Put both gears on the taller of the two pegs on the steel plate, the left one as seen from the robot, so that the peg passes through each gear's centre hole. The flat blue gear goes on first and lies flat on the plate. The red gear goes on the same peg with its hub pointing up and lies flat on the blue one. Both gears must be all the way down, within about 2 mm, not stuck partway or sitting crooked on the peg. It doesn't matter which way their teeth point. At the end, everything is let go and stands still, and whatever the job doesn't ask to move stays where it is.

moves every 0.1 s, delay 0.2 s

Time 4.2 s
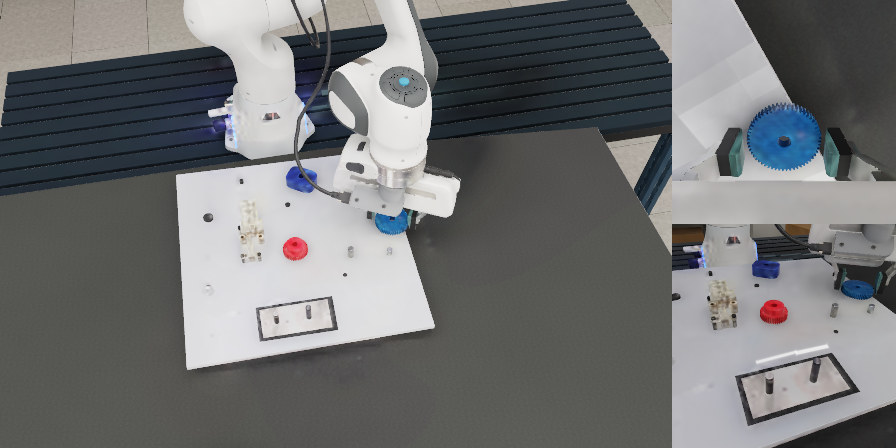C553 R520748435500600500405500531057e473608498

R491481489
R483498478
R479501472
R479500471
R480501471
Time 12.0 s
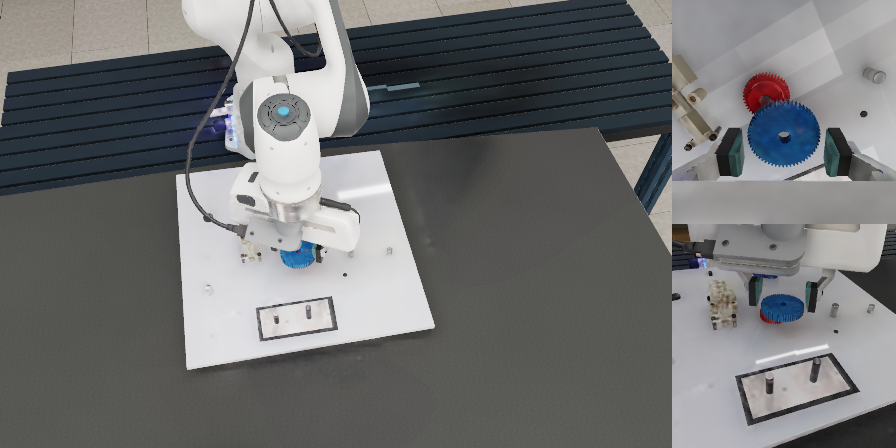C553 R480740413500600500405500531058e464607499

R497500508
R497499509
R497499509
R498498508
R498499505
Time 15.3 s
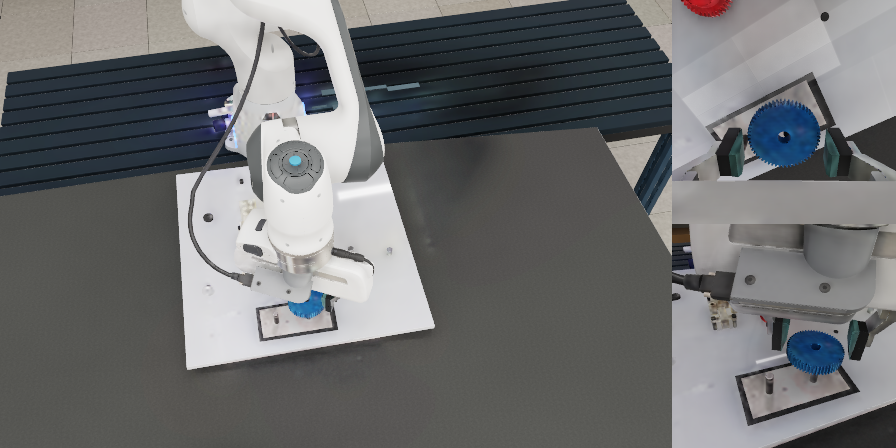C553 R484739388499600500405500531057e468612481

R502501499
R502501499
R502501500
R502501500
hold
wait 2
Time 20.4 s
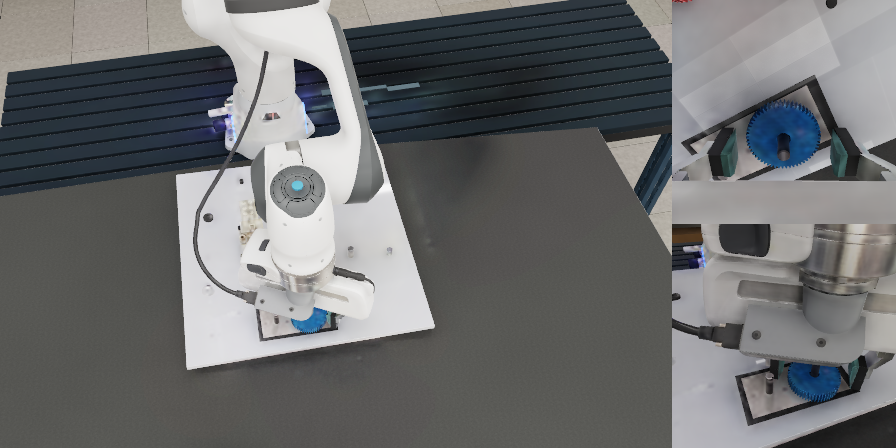C553 R485748387500600500405500531068e469615474

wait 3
R500487500
R500475500
R498474508
R496484517
R494498528500500501486
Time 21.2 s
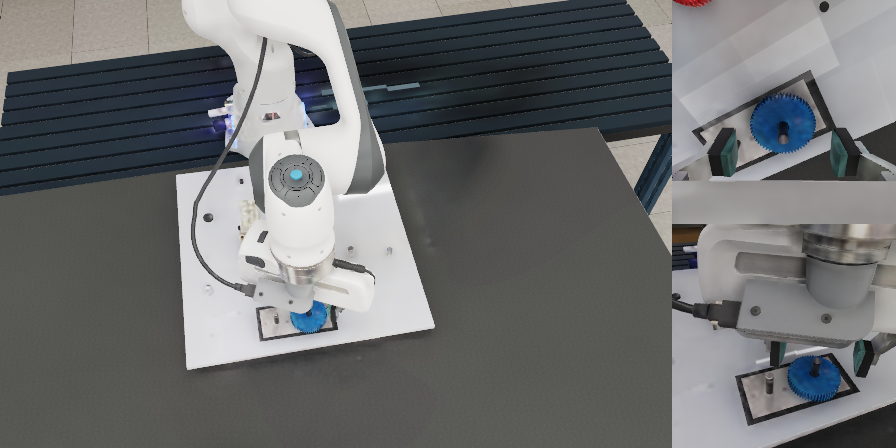C553 R485741387500600500405500531068e468613478

R493501533500500500486
R494501530499500500492
R494501530
R494501529
R494502529
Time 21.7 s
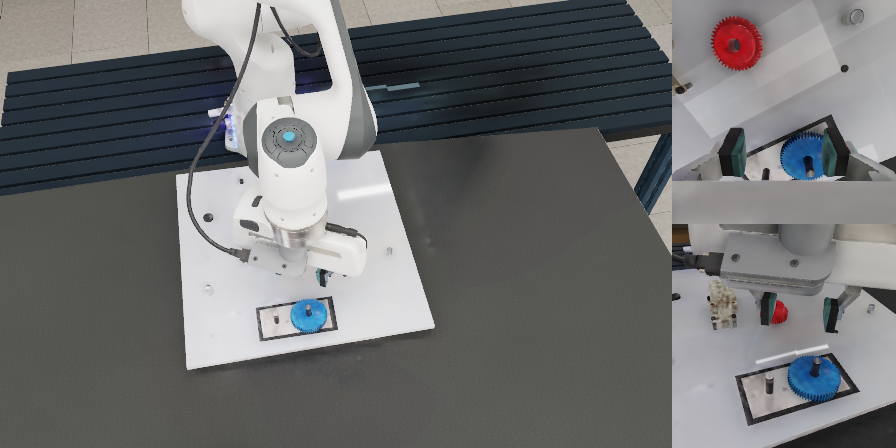C553 R482739401500600501405500531054e466609490

R496501516
R497501511
R497501511
R496500515
R497500512
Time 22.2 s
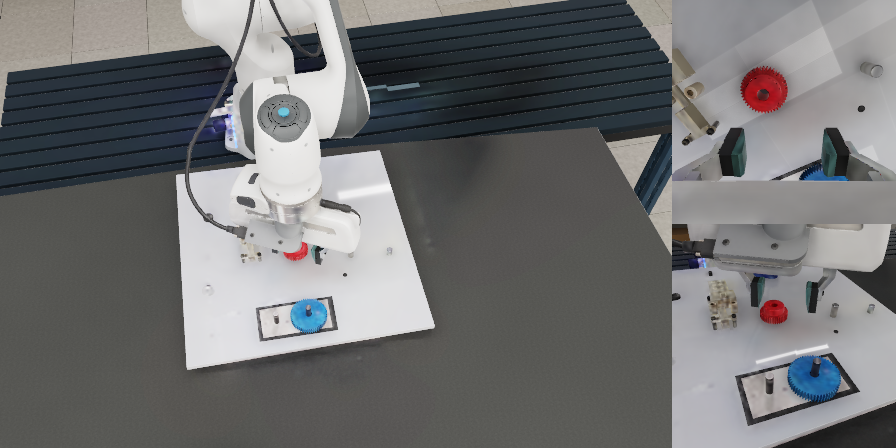C553 R480740412500600500405500531054e464607498

R497500508
R498501507
R498500507
R498500507
R498500506
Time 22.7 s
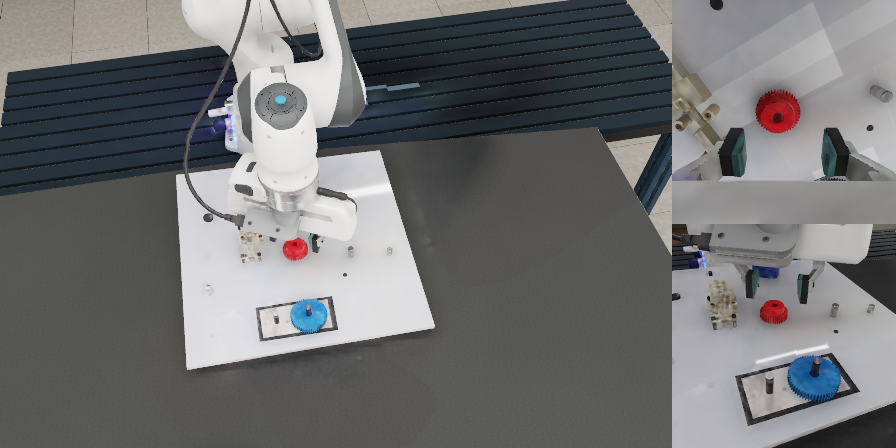C553 R479740417500600500405500531054e463607503

R499501504
hold
hold
hold
hold
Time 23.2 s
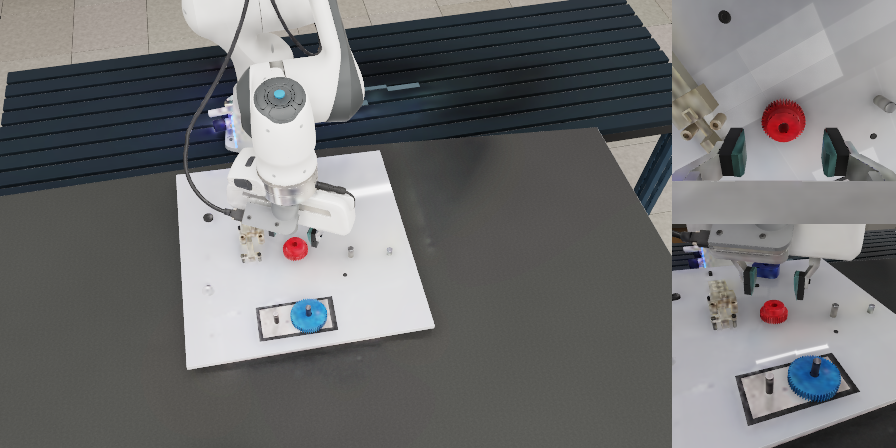C553 R479740420500600500405500531054e463607505

hold
hold
R500507500
R500512500
R500515500
R500511499
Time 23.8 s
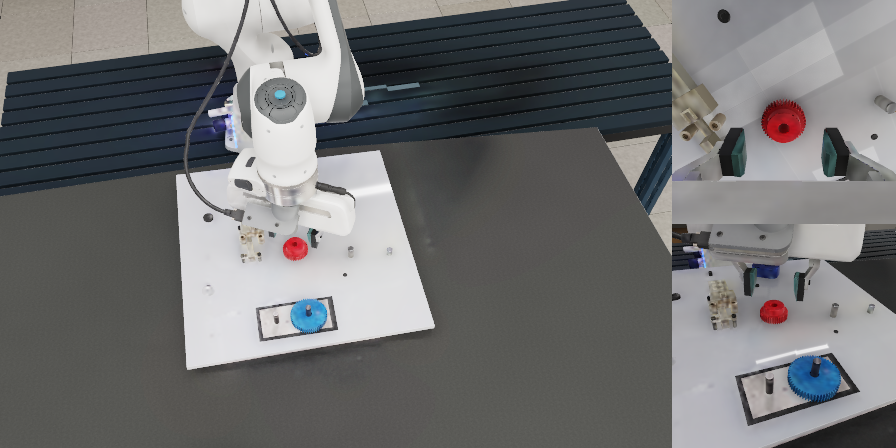C553 R479741420500600500405500531054e463607504

R500507500
R500507500
R500508500
R500508499
R500506499
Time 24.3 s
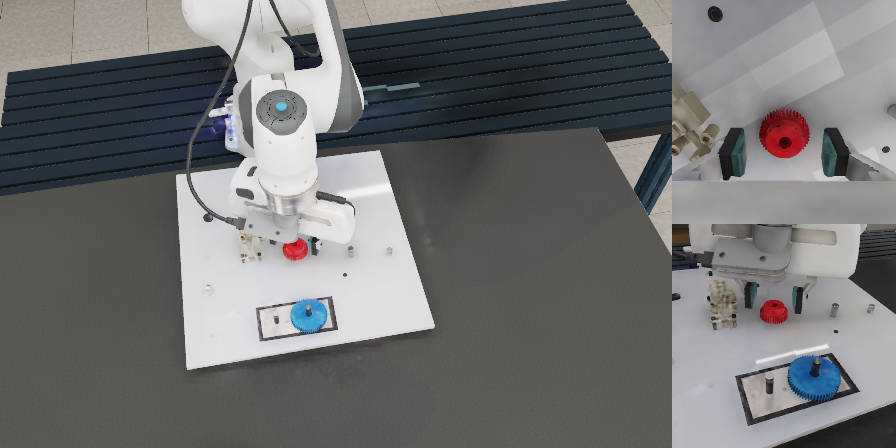C553 R478746420500600500405500531054e464607499

R500503499
hold
hold
hold
R501500500500500500460
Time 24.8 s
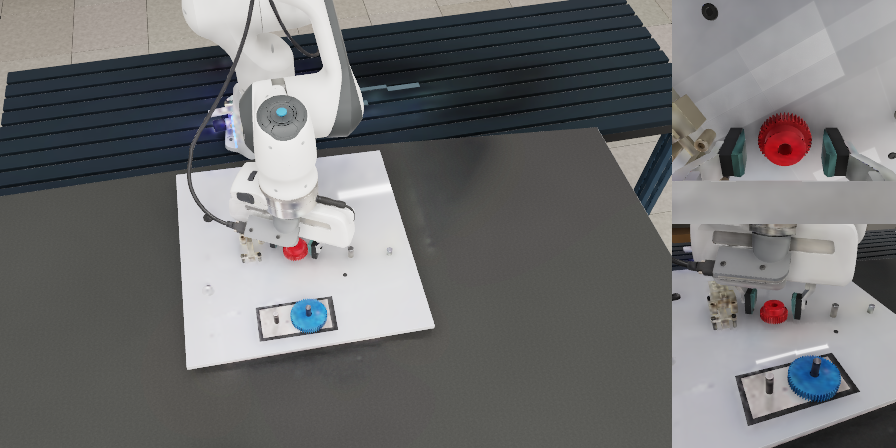C553 R478748420500600500405500531054e465608496

R500500500501500500460
R500500500501500500460
R500500500500500500460
R500500500500500500461
hold
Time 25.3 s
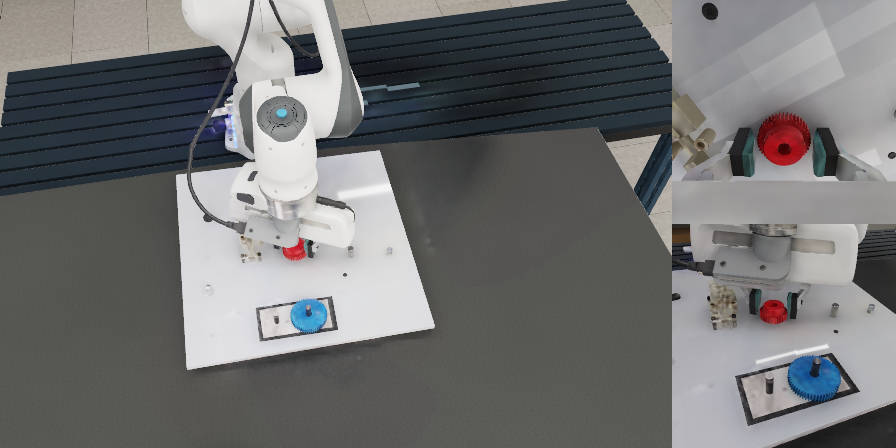C553 R478748420500600500405500531041e465608496

hold
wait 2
R500480500
R500459500
R502462492
R503484486
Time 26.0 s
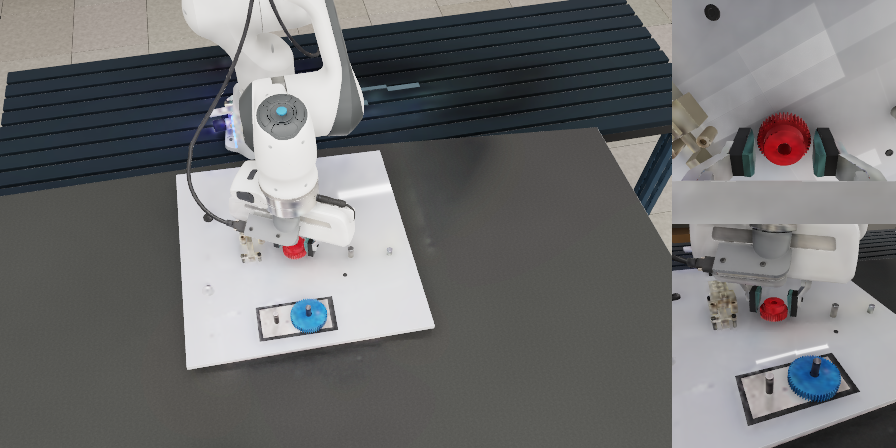C553 R479744419500600500405500531041e464608497

R505507472
R507505464
R507499468
R507501470
R507502470
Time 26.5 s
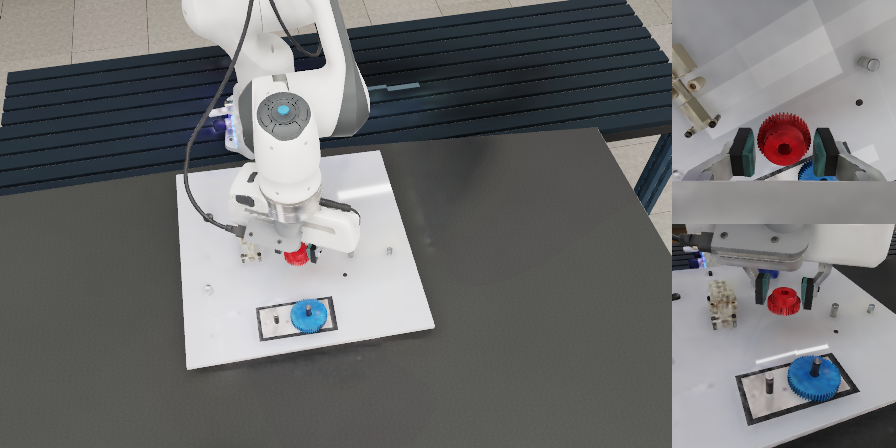C553 R480738409500600500405500531041e464608497

R507502469
R504501482
R503500487
R503499487
R504500484
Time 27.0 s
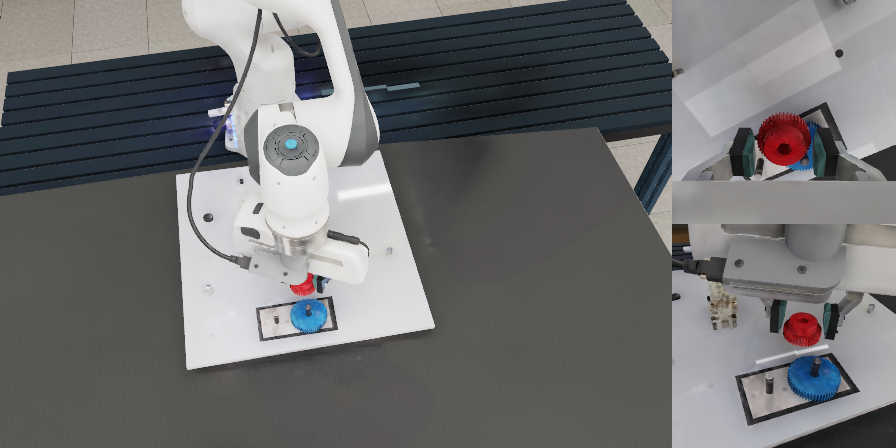C553 R483739396500600501405499531041e467610486

R504501487
R503500491
R502500492
R502500491
R502500491
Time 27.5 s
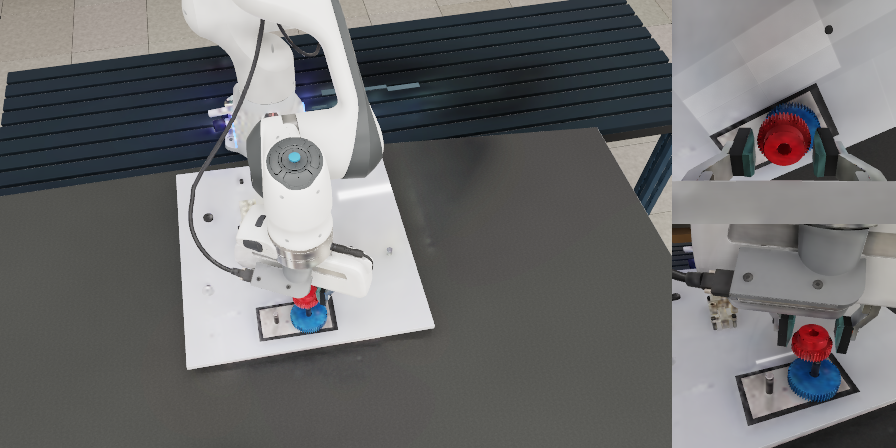C553 R484739391500600500405500531041e468612482

R502500491
R502500495
R501500497
hold
hold
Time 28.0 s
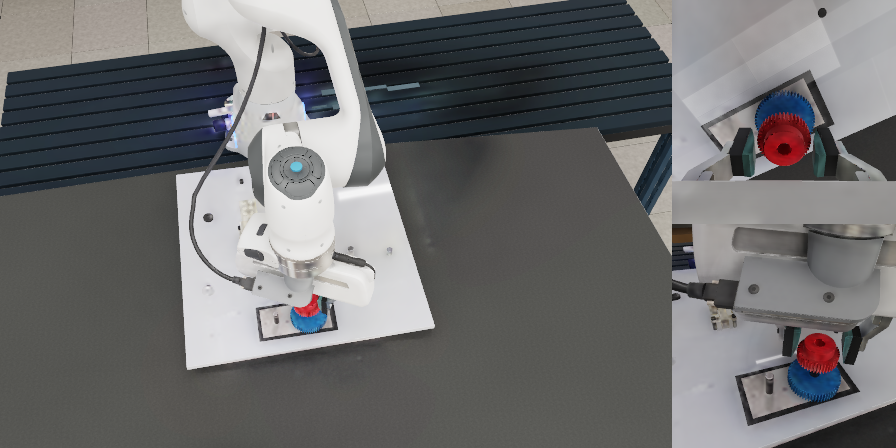C553 R485740388500600501405499531041e468613480

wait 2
R500501500
R500503500
R500504500
R501503500
R501503499
R500503500
R500504499
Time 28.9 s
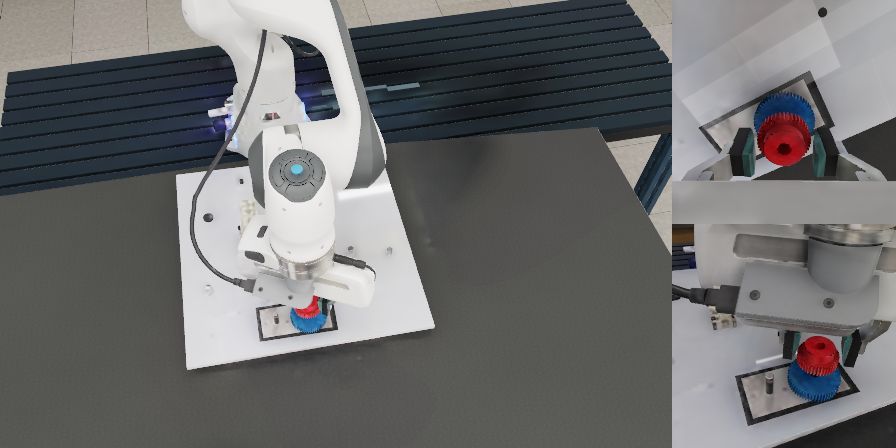C553 R485740388500600501405499531041e468613479

R500503499
R500502499
hold
hold
hold
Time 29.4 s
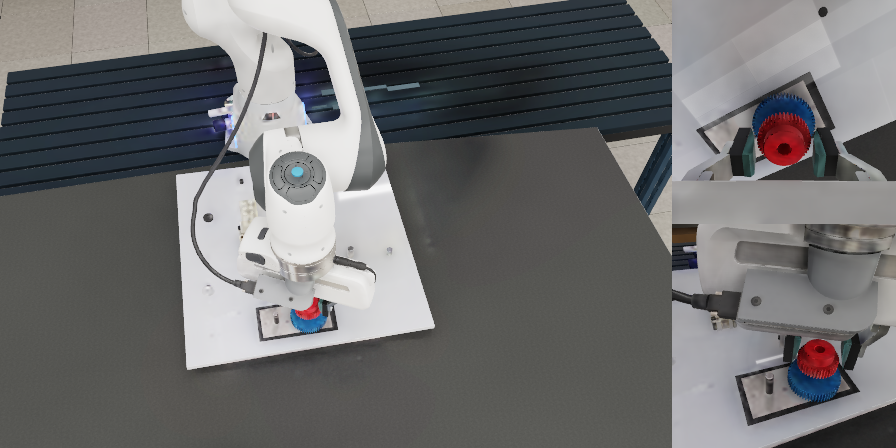C553 R485742388500600501405499531041e469613478

hold
R500504500
R500506500
R500508500
R500508500
R500507500
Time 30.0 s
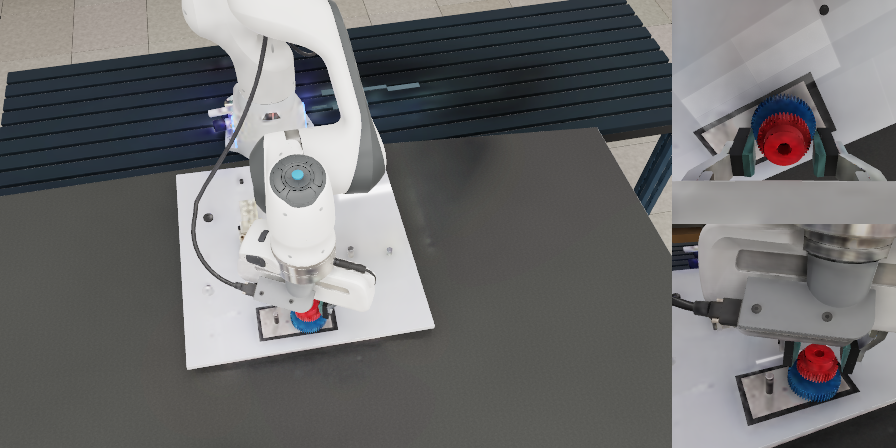C553 R485743387500600501405500531041e469614477

R500506500
R500502500
hold
hold
hold
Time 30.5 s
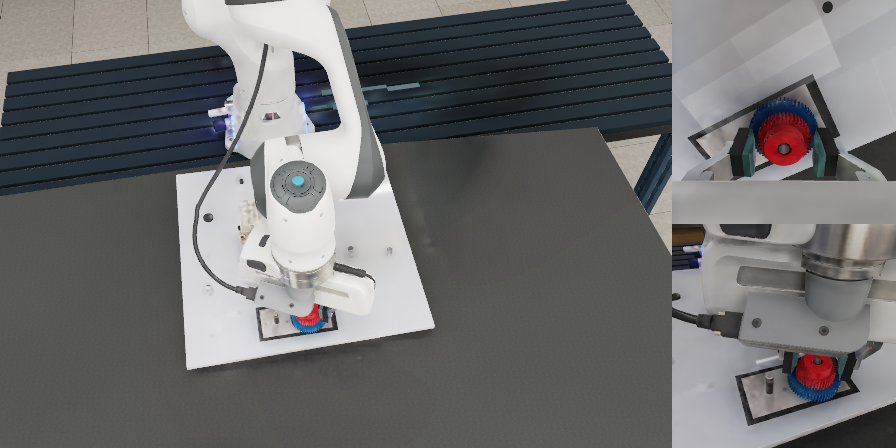C553 R485746387500600501405500531041e469615475

R500501500500499500533
R500501500500499500533
R500501500500500500528
R500500500500500500508
hold
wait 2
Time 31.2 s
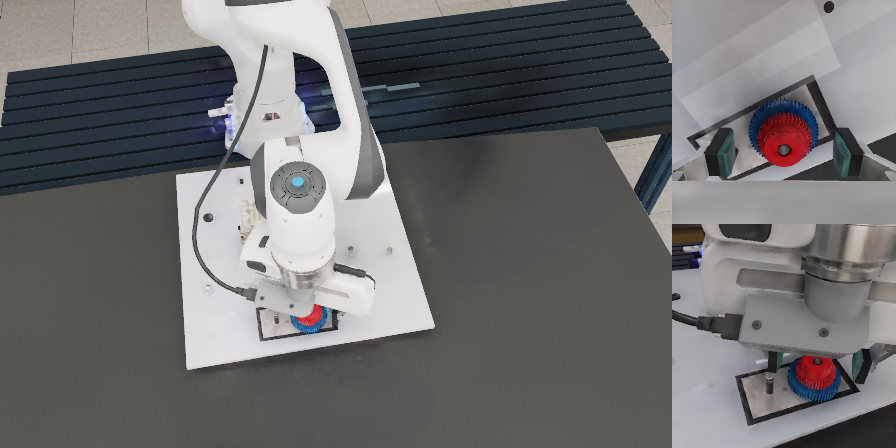C553 R485746387500600500405500530072e469614476

R500486500
R500473500
R497457509
R495453517
R496472514
R498492506
R500507499
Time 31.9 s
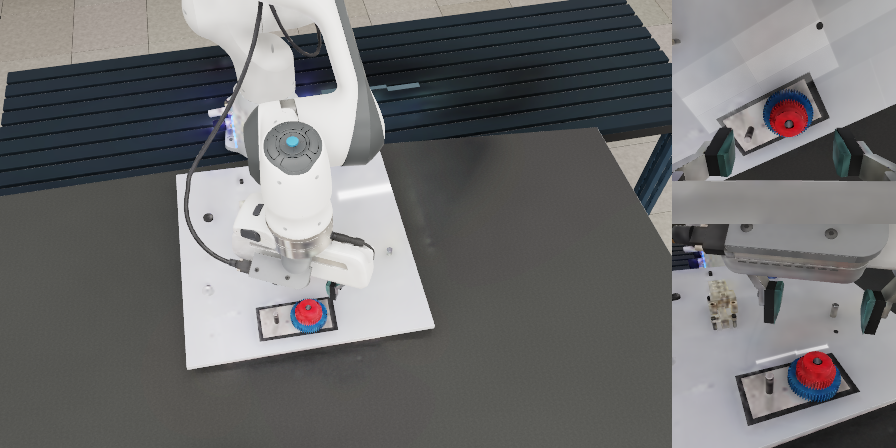C553 R484729391500600500405500530072e467610487

R500503498
R500498499
hold
hold
hold
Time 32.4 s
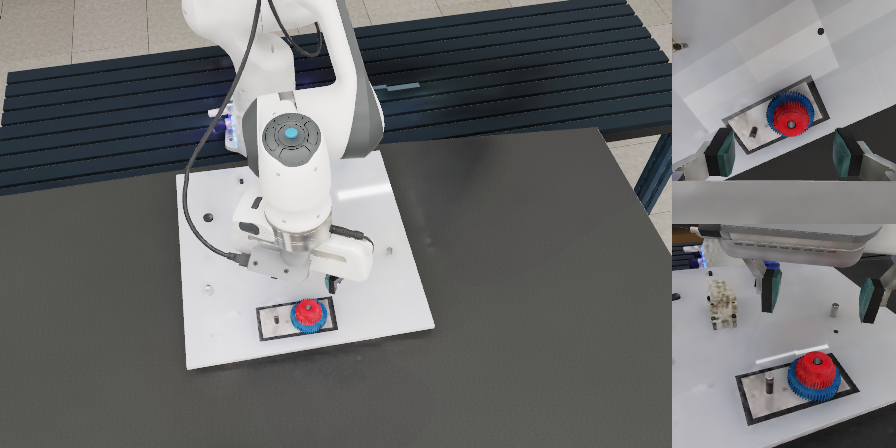C553 R484729391500600500405500530072e466609489

hold
hold
hold
hold
hold
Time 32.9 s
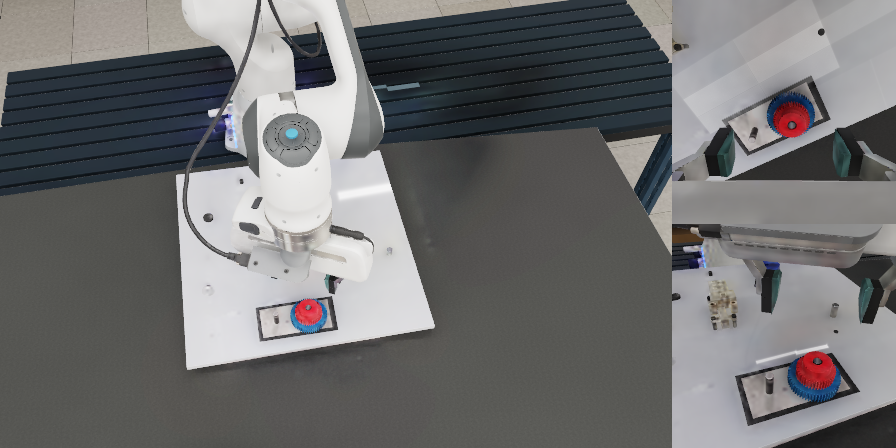C553 R484729391500600501405500530072e466609489

hold
hold
hold
hold
hold
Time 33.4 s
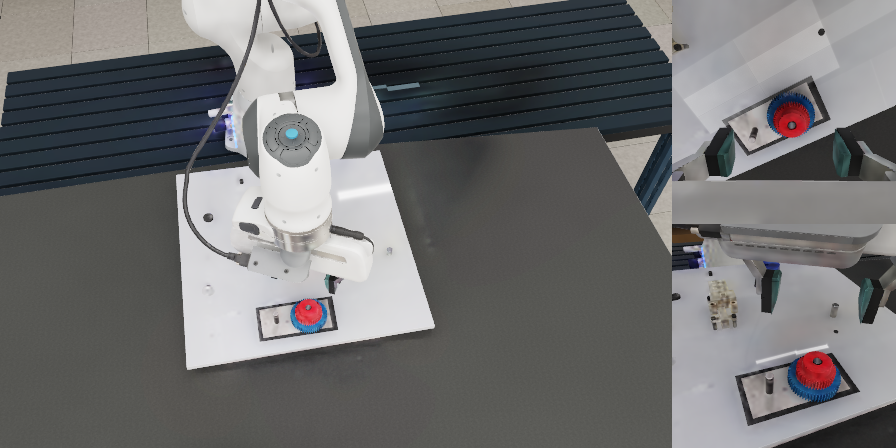C553 R484729391500600501405500530072e466609489

hold
hold
hold
hold
hold
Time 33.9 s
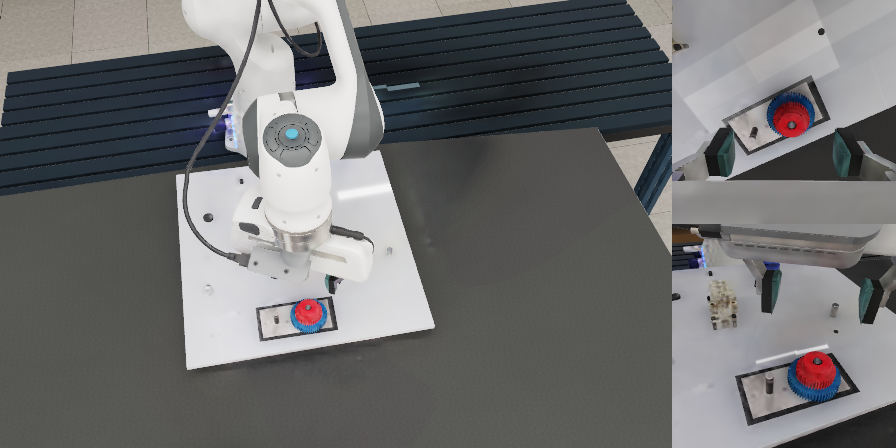C553 R484729391500600501405500530072e466609489

done
